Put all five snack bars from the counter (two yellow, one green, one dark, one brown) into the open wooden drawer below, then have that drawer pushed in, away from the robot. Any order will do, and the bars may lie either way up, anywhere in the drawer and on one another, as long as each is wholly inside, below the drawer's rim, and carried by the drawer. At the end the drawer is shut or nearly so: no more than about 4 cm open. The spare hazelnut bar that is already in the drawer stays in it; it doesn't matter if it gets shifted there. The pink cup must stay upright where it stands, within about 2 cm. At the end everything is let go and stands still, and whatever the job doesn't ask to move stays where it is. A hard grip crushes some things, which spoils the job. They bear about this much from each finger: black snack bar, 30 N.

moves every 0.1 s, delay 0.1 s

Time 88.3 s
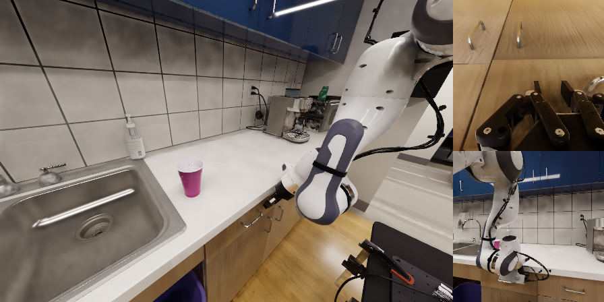C525 R546621371473590534423501436036e589471319

R500500497
R500500497
R500500497
R500500497
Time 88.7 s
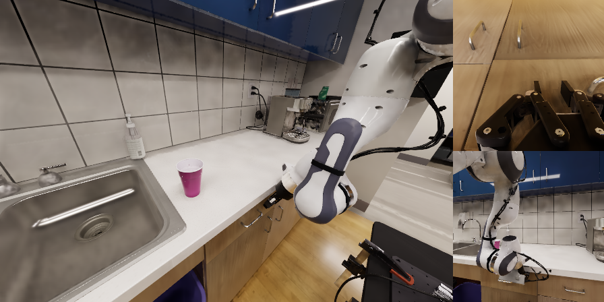C525 R546621371472590534423501436036e590471319

R500500497
R508495488499500500540
R517491480500500500540
R516490482500500500540
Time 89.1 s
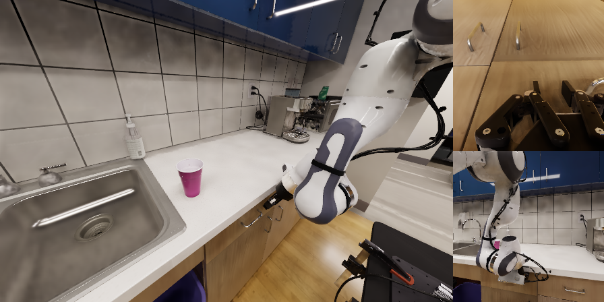C525 R547621369472590533423500436047e591471319

R519480480501499501540
R518471479501499501532
R519463477501499501523
R519457476501499501514
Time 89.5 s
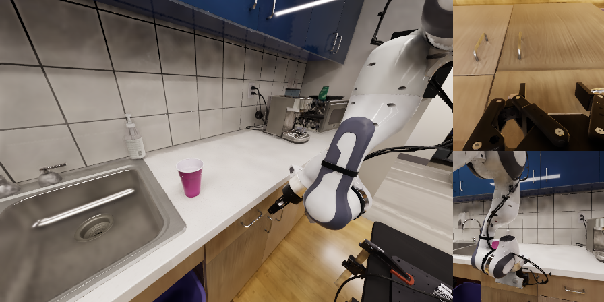C525 R553619364473591533423500436082e594467318

R514463481501499501506
R508472487
R504482491
R500489494
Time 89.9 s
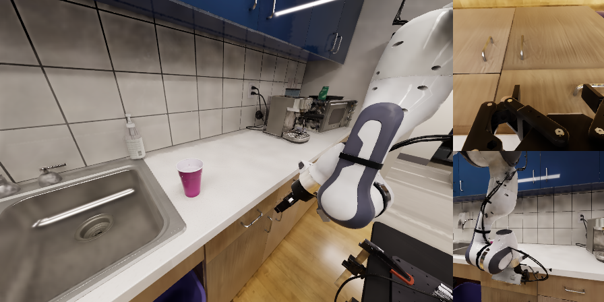C525 R556611360473590533423501436088e597461314

R499492496
R498492497
R499493499
R500494499
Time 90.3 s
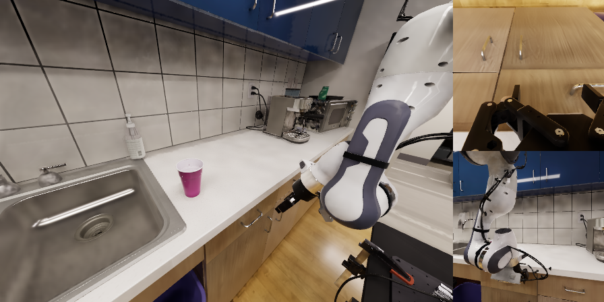C525 R556610359472590533424500435088e598459313

R501496500
R501498500
hold
hold
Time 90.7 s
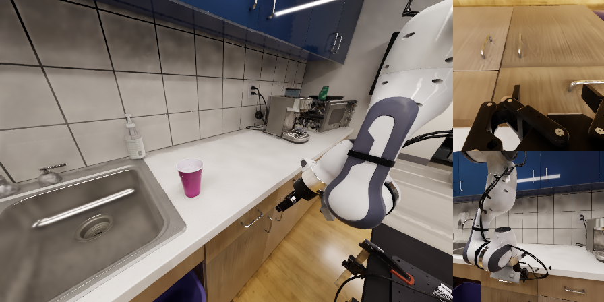C525 R556609359471590533423499436088e598458312

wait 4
R499502500
R499502500
hold
hold
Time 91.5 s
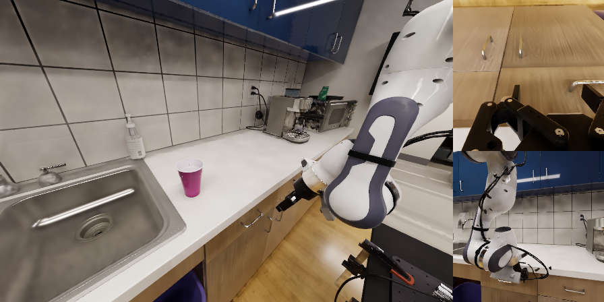C525 R556609359472590533423500436088e598458312

hold
hold
hold
hold
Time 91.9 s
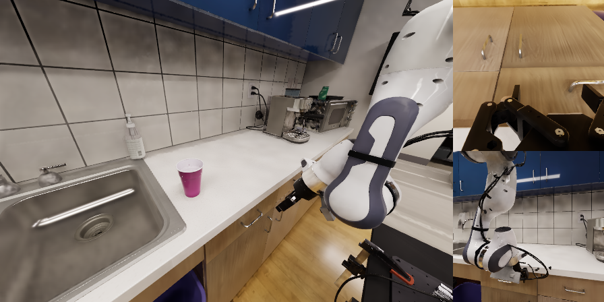C525 R556609359472590533424500436088e598458312

hold
hold
hold
hold
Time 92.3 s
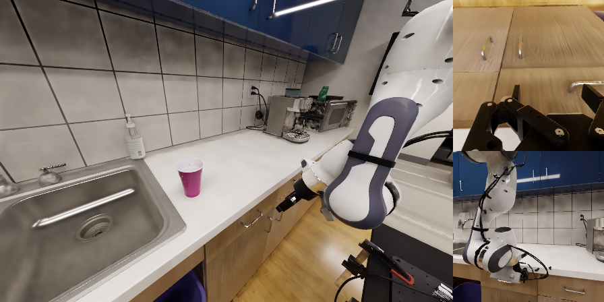C525 R556609358472590533423500436088e598459312

R499500502
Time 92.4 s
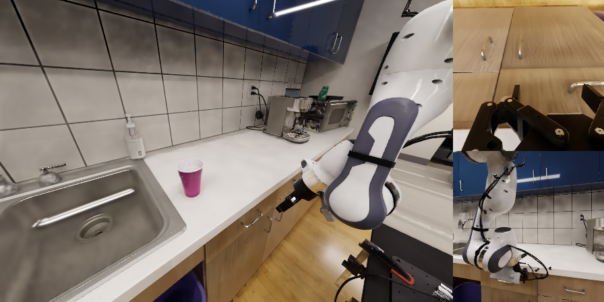C525 R556609358472590533423500436088e598459312

done
